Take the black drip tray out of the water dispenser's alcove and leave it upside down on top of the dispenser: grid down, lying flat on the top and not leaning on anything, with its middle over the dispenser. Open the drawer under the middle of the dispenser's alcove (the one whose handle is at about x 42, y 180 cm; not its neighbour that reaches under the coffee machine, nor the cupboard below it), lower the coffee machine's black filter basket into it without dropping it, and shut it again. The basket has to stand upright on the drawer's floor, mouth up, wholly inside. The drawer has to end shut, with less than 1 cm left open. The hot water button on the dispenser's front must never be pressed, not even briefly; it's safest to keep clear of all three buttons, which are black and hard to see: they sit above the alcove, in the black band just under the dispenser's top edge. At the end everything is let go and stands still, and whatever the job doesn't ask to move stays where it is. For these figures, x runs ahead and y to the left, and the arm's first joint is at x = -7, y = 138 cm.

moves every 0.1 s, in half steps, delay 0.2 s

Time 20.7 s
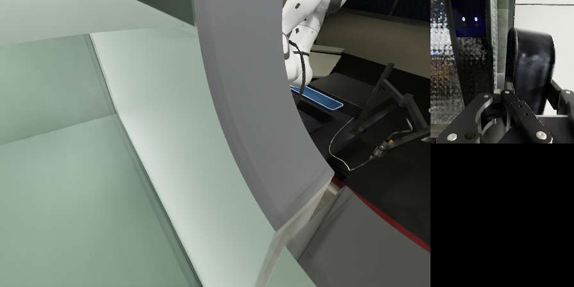C541 R484575409405500469500400500044e605528518

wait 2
R499506498
R499512498
R499514498
R498516497
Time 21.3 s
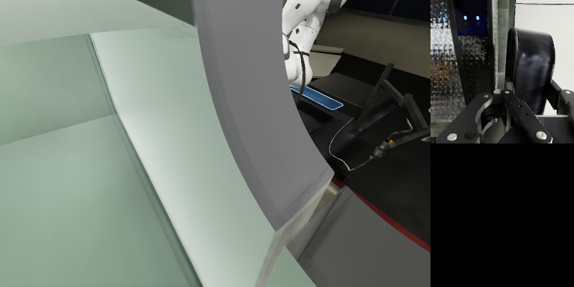C541 R484575410405500469500400500044e605528519

R498518497
R497522495
R496524493
R496526493
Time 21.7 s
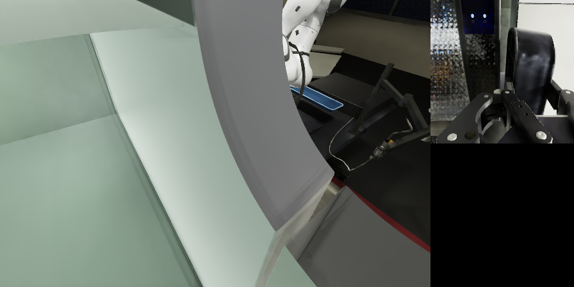C541 R484577410405501469500400499044e605528519

R496526490
R496530490
R496534490
R496534490
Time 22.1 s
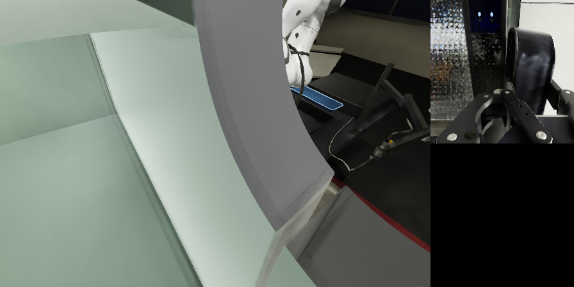C541 R484578411405499469501400499044e604528518

R497532492
R500500500500500500490
hold
hold
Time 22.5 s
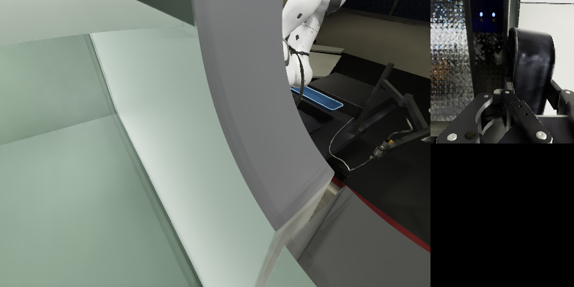C541 R484579410405498469502400500044e604528518

hold
R500500500500500500526
R500502500500500500526
R500502500500500500526
R500502500500500500519
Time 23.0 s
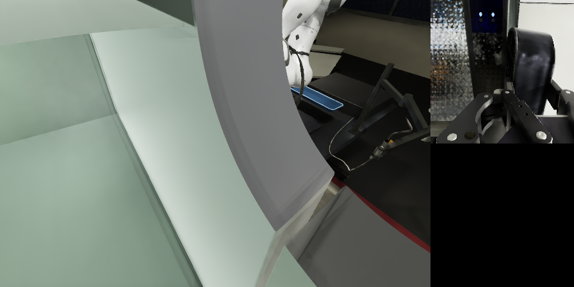C541 R484578410405498469502400500048e604528518

R500502500500500500510
hold
R498504501
R498504501
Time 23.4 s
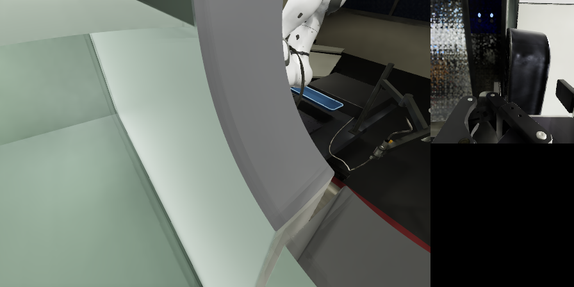C541 R484578410405498469503400500070e604528518

R498504501
hold
hold
hold
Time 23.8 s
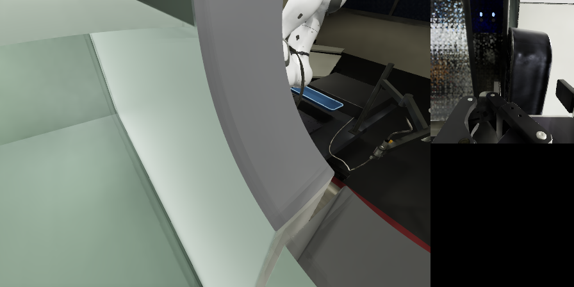C541 R484579411405498469502400500070e605528518

R526500507
R553498516
R580498525495510489500
R600496534489518479500
R588492529492518479500
R578498521488520477500
